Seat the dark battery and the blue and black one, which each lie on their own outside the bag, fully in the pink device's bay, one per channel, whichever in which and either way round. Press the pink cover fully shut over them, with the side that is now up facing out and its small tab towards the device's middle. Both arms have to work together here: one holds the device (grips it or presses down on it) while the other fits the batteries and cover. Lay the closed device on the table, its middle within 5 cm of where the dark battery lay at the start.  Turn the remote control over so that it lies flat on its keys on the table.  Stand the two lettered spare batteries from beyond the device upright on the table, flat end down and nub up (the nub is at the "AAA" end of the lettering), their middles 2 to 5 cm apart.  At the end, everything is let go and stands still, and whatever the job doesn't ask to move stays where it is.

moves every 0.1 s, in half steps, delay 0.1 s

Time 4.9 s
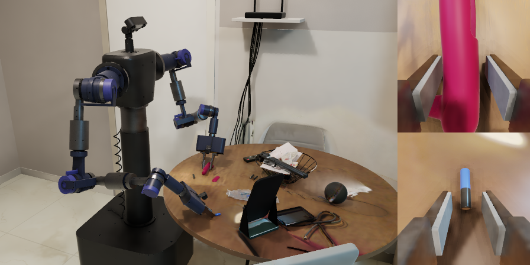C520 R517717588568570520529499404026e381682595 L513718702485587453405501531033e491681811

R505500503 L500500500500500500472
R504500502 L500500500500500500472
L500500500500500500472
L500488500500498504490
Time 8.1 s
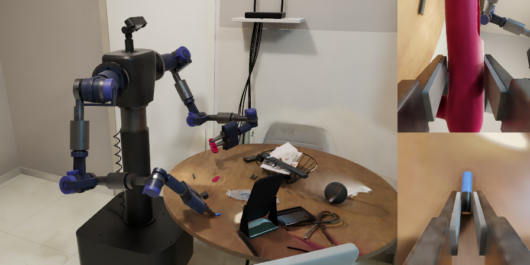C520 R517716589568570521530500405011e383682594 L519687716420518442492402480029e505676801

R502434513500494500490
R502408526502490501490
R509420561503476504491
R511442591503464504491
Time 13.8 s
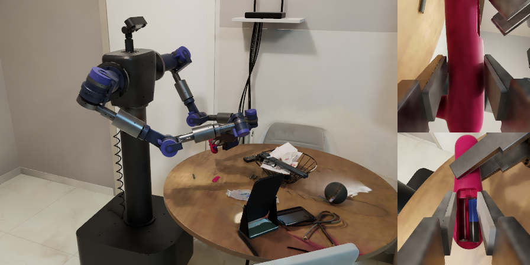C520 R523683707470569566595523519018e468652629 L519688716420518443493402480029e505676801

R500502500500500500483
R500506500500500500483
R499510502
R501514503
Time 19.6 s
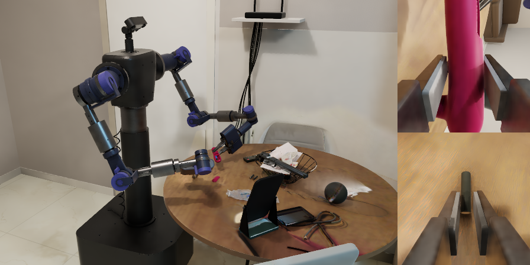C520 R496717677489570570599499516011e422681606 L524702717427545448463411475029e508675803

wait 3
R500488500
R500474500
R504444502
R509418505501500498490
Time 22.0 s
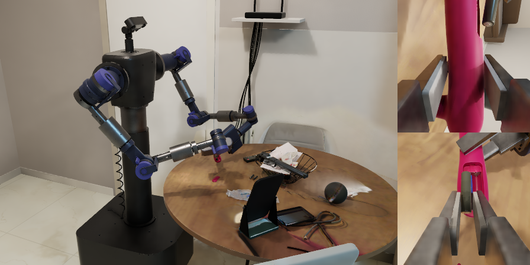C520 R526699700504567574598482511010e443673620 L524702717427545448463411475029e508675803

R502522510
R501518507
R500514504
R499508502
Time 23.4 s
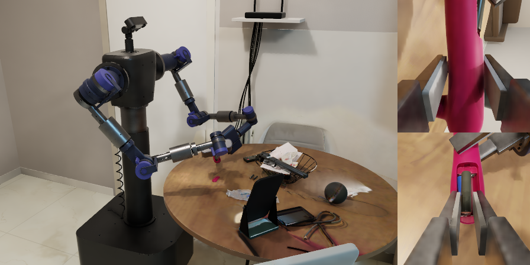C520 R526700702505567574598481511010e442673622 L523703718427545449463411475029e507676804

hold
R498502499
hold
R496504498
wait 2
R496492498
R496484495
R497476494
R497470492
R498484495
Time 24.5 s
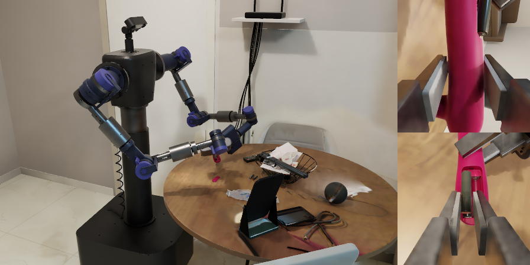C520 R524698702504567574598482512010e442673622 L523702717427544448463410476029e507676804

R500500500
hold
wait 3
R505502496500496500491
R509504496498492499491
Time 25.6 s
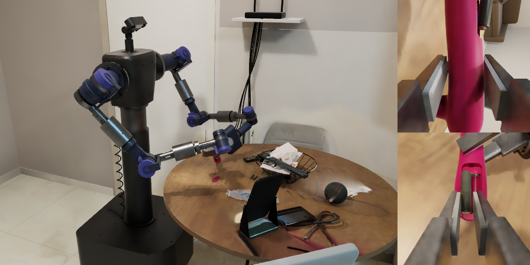C520 R526699701500568573597481517010e445671621 L523703717427545448463411475029e507675804

hold
hold
R499506502
R500514504
R501516507
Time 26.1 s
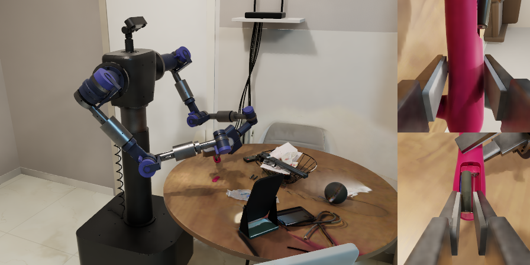C520 R526699701500568573597481517010e446671621 L523703717427545448463411475029e507675804

R501514507
R500510504
R499508502
R500504500
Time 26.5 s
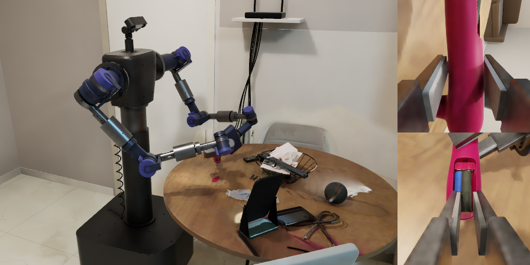C520 R528701701502568574596480517010e446671621 L523703718427545448463411475029e507675804

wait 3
R497498501
R497494501
R495496502
R492500503
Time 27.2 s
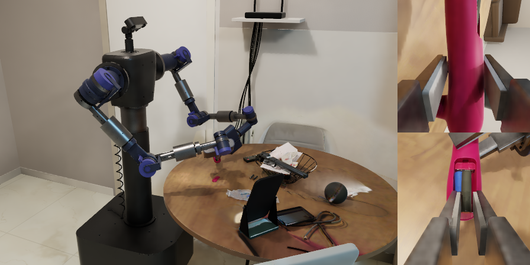C520 R527701701502568574596480517010e446671621 L523703718427545448463411475029e507676804

R491504504
R494504503
R496504503
hold
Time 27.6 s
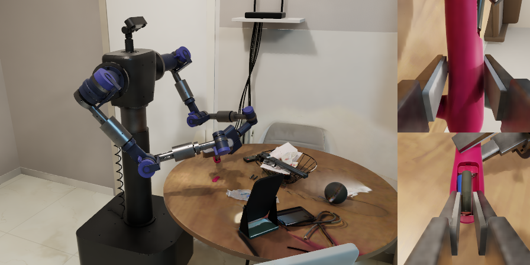C520 R526701702502567574596479516010e445672621 L523703718427545449463411474029e507676804

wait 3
R499492497
R498484495
R495474493
R495468493
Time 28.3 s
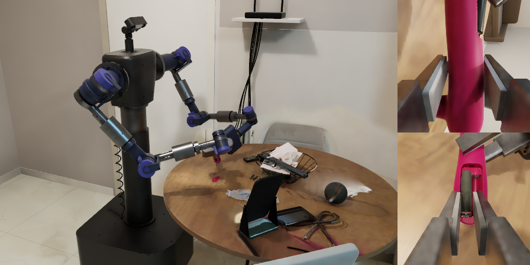C520 R525699702501568573597480517010e445672621 L523702717427544448463410476029e507676804

R497482496
R503498499
hold
hold
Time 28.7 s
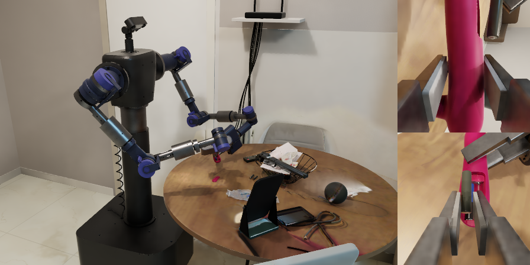C520 R524697702500568573596481518010e445672621 L523703717427545448463411475029e507676804

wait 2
R505504496
R510508494
R510508494
R508508497
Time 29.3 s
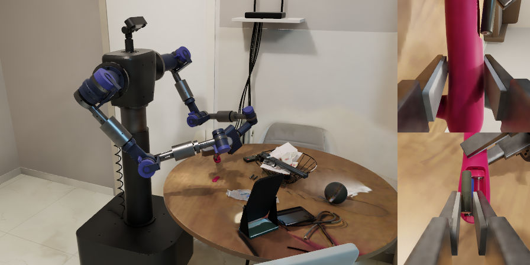C520 R525698701500568573597481518010e445671621 L523703717427545448463411475029e507676804

R505504498
hold
hold
hold
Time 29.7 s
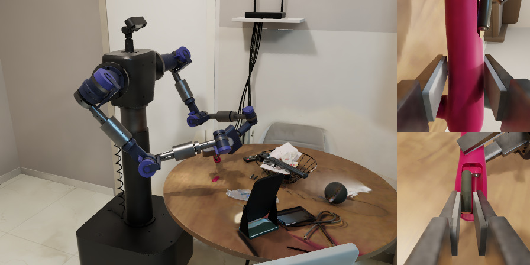C520 R525699701500568573597481518010e446671621 L523703717427545448463411475029e507675804

hold
R501508503
R503514504
R503514506
R501512507
R500512504
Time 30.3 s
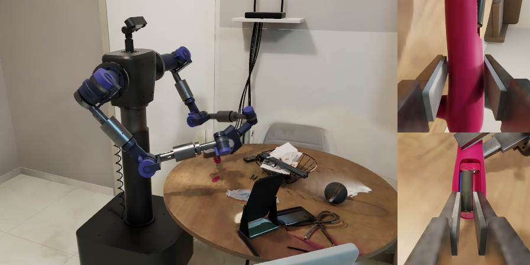C520 R527701701501568574597480517010e446671621 L523703718427545448463411474029e507675804

R501510503
R502504501
hold
hold
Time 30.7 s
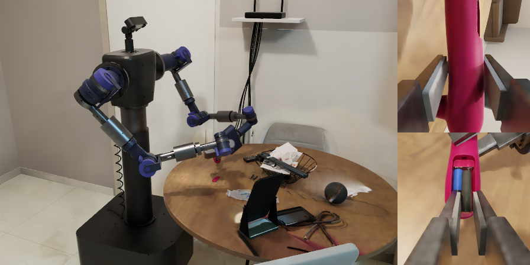C520 R528701701502568574596480517010e446671621 L523703718427545448463411475029e507675804

hold
R497498501
R496494500
R492496503
R489500503
R493506505
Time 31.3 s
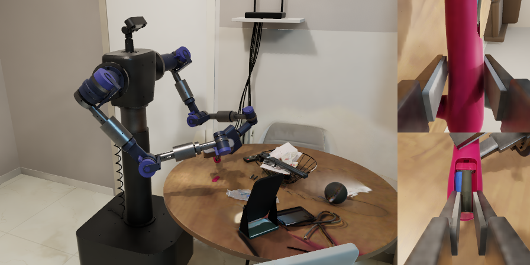C520 R527701702502568574596479517010e445671621 L523703718427545448463411475029e507676804

R495508504
R496508503
R499510502
R499508502
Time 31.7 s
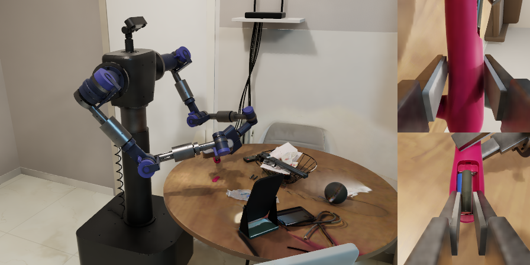C520 R527702702502567574596479516010e445672622 L523704718427545449463411474029e507676804

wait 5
R501496498
R502490496
R496496498
R493502501
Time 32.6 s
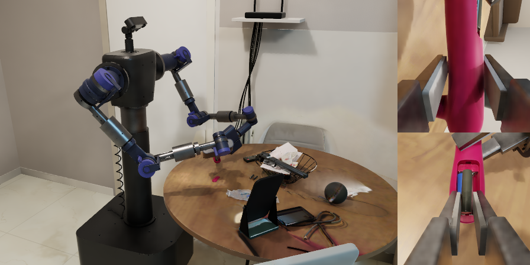C520 R526701702502568574596479517010e445672622 L523703718427545449463411475029e507676804

R496502500
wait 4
R498498499
R501494498
R499498497
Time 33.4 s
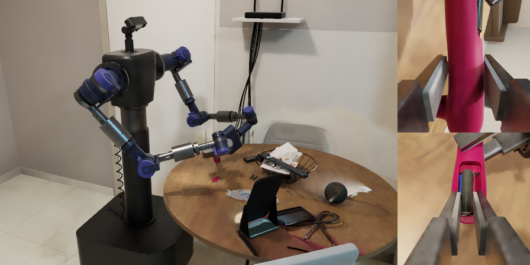C520 R526701702502568574596479517010e444672622 L523703718427545449463411475029e507676804

R496502498
hold
hold
hold
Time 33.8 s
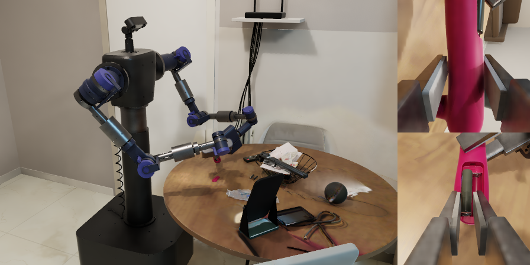C520 R525701702501568574596480517010e444672621 L523703718427545448463411475029e507676804

hold
R499488497
R497476492
R499458488498498508491 L498490499499498506490
R503444486497498514491 L496480500498496512490
R512436490492496523491 L491468500496494520490
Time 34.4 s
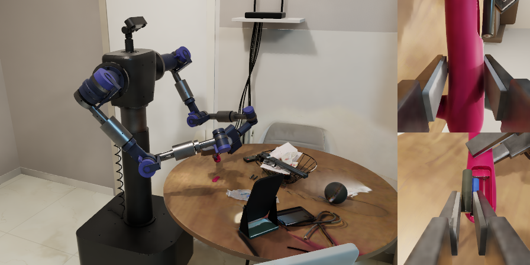C520 R524695700496569572597486519010e450668622 L523700717426541446467409476029e507676803

R518434491489494533491 L488460498495494527490
R522428496489492535491 L486456497494494529490
R522428496488492536491 L486456497494494529490
R512460504492494528491 L489464499493494521490
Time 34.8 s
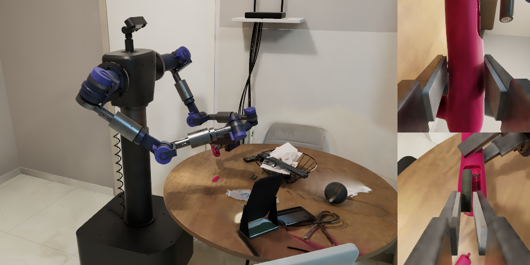C520 R527684698476571566597511523010e464656624 L522692716423526441484404478029e506676803

R503494511495496518491 L491476500496496516490
R497514510497498510491 L496490500498498508490
R495516509
R497508505
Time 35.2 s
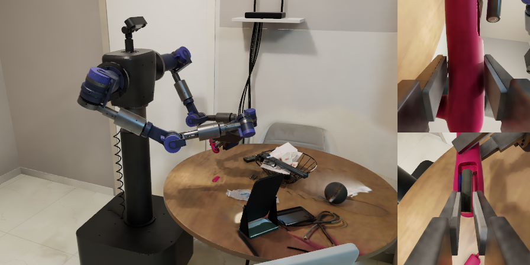C520 R527682699466570563594523524010e472646627 L520687716423517439494402480029e504677802

hold
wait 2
R503510504
R504520509
R500524509
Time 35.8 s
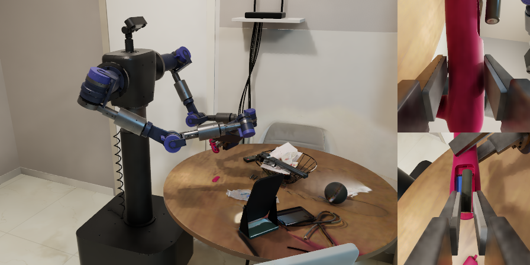C520 R528683700467570564594522525010e472646628 L520687716423517439494402480029e504677802

R496522507
R495516504
R496512503
R499506502
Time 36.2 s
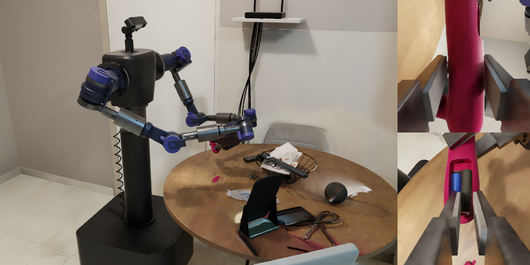C520 R527687702467570564594522525010e471647629 L520688716423517439495402480029e504677802

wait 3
R499498497
R499496497
R496504498
R497508501
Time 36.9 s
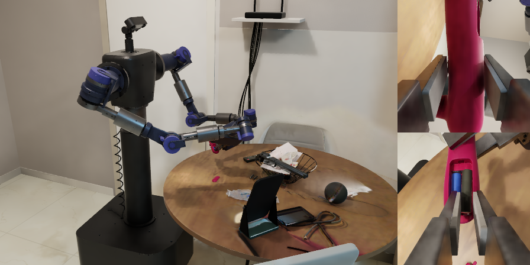C520 R527687702467570564594522525010e471648629 L520688716422517439495402480029e503677802

R497508501
R498508499
R498504499
hold
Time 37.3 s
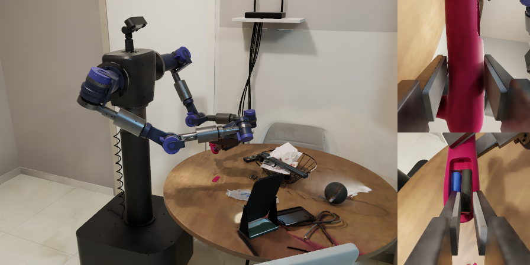C520 R526688702467569564594522525010e471648629 L519689717422517439495402479029e503677802

hold
hold
hold
R501500498
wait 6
R500500500500500500514
R500500500500500500507
hold
hold
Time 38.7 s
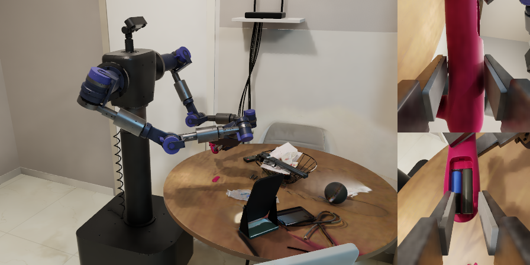C520 R526688702467570564594522525019e471648629 L519689717422517439495402480029e503677802

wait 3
R504490497
R504478497
R498470512
R492468528
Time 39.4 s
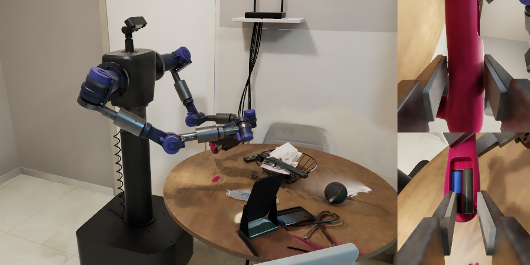C520 R526687702466569564594523524018e471648629 L519688716422516439495402480029e503677802

R491478529
R491486525
R495492513
R498498504
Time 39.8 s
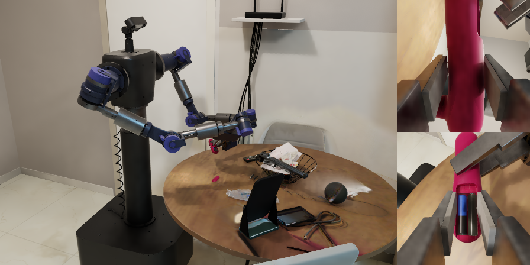C520 R525683707467570564594523525018e471647631 L519688716422516439495402480029e503677802

hold
hold
R499504502500500500483
R499508502500500500483
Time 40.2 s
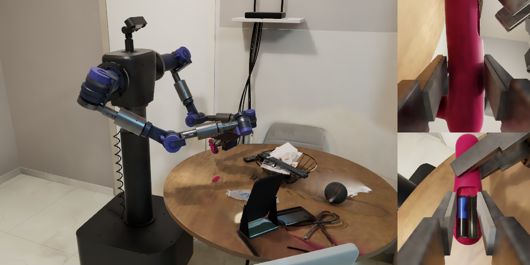C520 R525683707467570564594523525010e471647632 L519688716422516439495402480029e503677802

R498514504
R497518505
R495520504
R494520503
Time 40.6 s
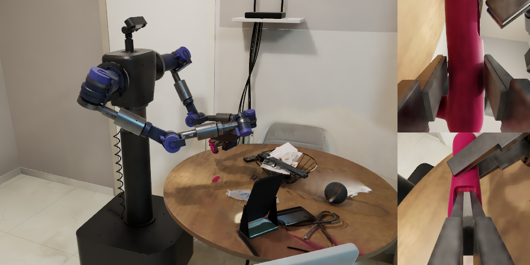C520 R525685708467570564594522525000e470648632 L519688716422516439495402480029e503677802

R495518504
R496516503
R497508501
hold
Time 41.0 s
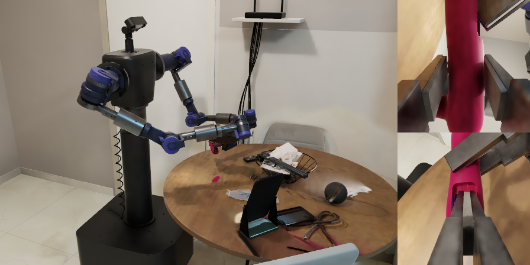C520 R524688708467570564594522525000e469649632 L519689717422517440495402478029e503677802

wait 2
R504488497
R507474495
R513464475
R516460456
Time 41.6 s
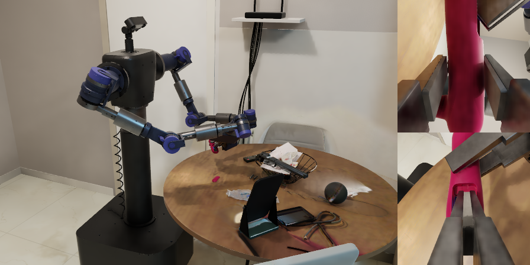C520 R524685707466569563594523525000e470648631 L519688716422516439495402481029e503677802

R516472456
R511488465
R506496480
R501498494
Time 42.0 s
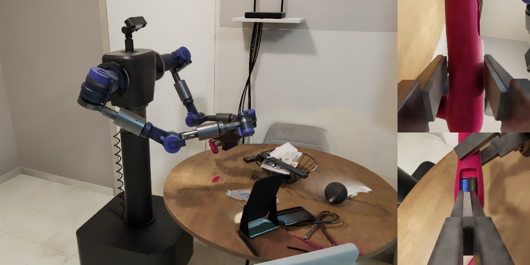C520 R526681700466570563594523525000e472647628 L519688716422516439495402480029e503677802

hold
hold
R503502486500500500533
R506504471500500500533
R507510461491518504519 L502510501503502495490
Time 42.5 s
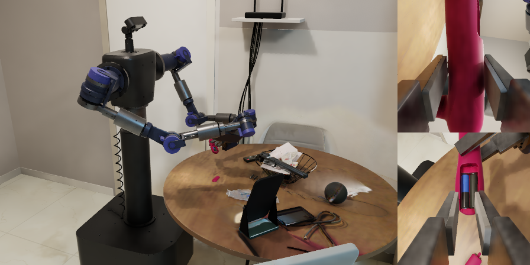C520 R527682697466570563594523525033e471648626 L519688716422516439495402480029e504677802

R509512457485536508500 L506522501505504487490
R503516468477552510500 L510532503504506480490
R497518480473564513500 L512538504504508475490
R496514486473564513500 L512542504507508474490
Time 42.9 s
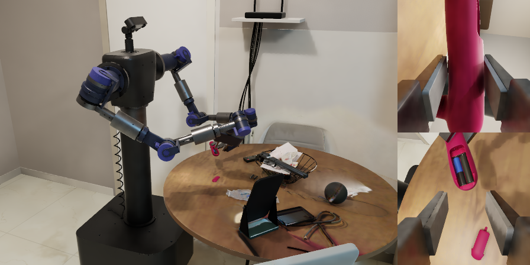C520 R529683690481577561595531491034e466654622 L521693717423527443483404478029e505676803

R497516485471564512500 L514542503508506472490
R499514486471564512500e465528529 L512534504505506478490
R496514486471564512500e472520535 L508528502503506481490
R495512488470564514500 L504514500503502490490
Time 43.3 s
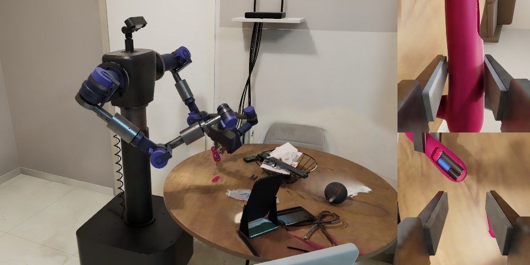C520 R529686686501588548573532440034e458661626 L523701717426542448466409475029e508675803

R496514486472564515500
R496512486471564512500
R496512486471564512500
R495512488473564513500
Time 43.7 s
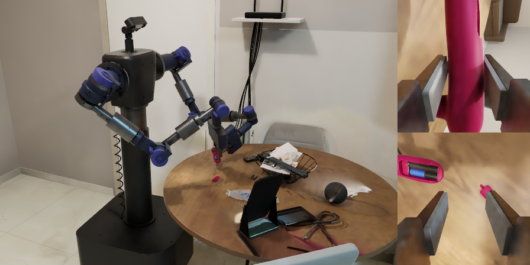C520 R528689683509596525531521407034e456662633 L523702717427545449463411475029e508675803

R496512486475564514500e515482528
R496512486484566514500e513484518
R497514485489568512500
R495518488497570510500
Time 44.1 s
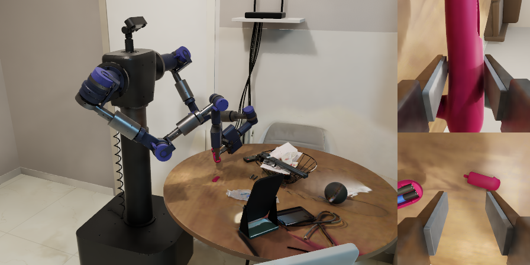C520 R527693680506600506479507402034e457660640 L523702717427545449463411475029e508675803

R494518490503570508500
R495520488507570508500e486512501
R495522488508570506500e483516493
R496522486509570505500
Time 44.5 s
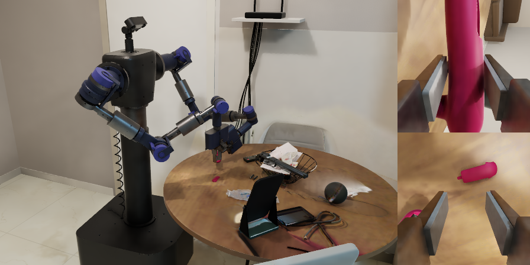C520 R526696677502600507427506432034e454661644 L523702717427545449463411475029e508675803

R494522486509570505500
R495522484508570506500
R495522488508570506500e479516498
R495522488508572506500e478518491
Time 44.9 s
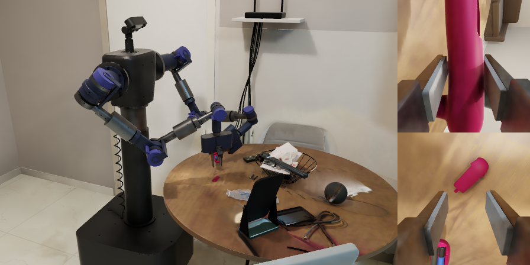C520 R525700674503599511404506474034e449663645 L523702717427545449463411475029e508675803

R494522486509570505500
R496520486507564504500
R494518490506558505500
R496512495505540503500e490512484
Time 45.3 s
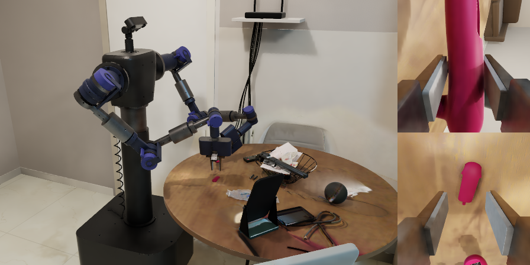C520 R524705671506599515405502530034e444667646 L523702717427545449463411475029e508675803

R497508496504524502500e498512470
R501506494500508500500
hold
hold
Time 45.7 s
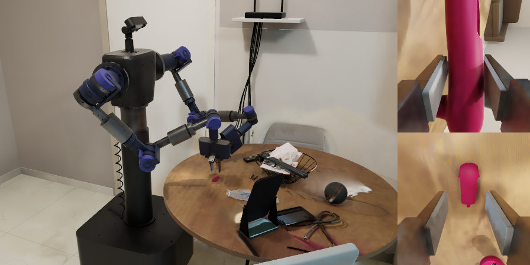C520 R524706671507598516408500540034e442668644 L523702717427545449463411475029e508675803

hold
R500514504
R502528510
R501546514499502502500
R501558519e493512478
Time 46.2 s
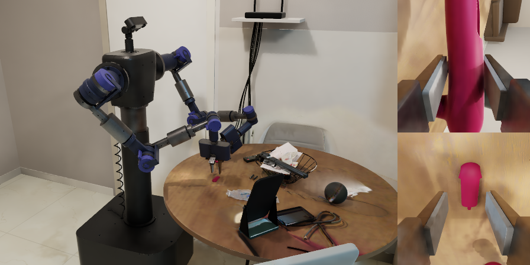C520 R525712672508599515409501540034e441669643 L523702717427545449463411475029e508675803

R501544512e497512467
R501526498
R501510498
hold
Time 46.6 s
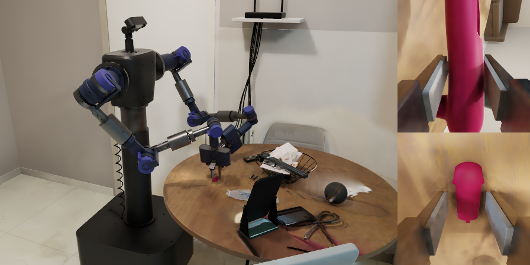C520 R525718674507599515409501541034e441671640 L523702717427545449463411475029e508675803

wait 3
R500502500
hold
R500502500e504504475
Re506504476
R500502496
hold
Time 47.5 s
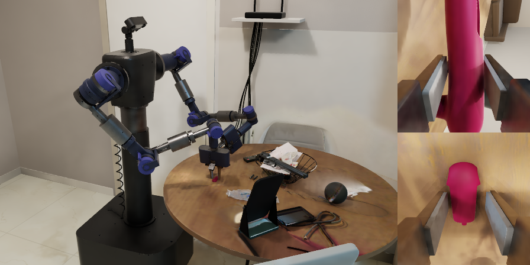C520 R524719674507599516409500541033e441671638 L523702717427545449463411475029e508675803

hold
hold
hold
R500500500501500498481
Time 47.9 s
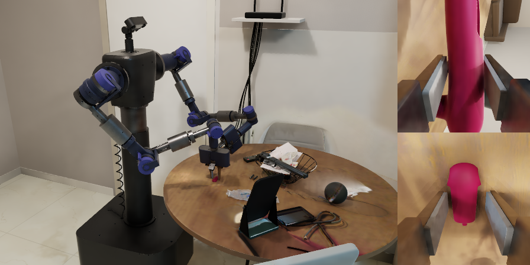C520 R524719674507599516409500541033e441671638 L523702717427545449463411475029e508675803

R500500500500500500481
R500502500500500500492
R500500500500500500493
R500500500500500500493
R499486502
R500470500
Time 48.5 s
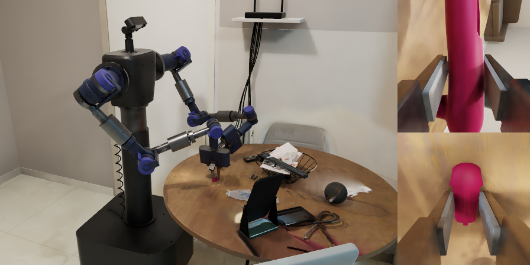C520 R524718674507599516409500541022e441671637 L523702717427545449463411475029e508675803

R500436500
R502408501
R503400524505486496490e544474494
R505402546508474493490e546472495
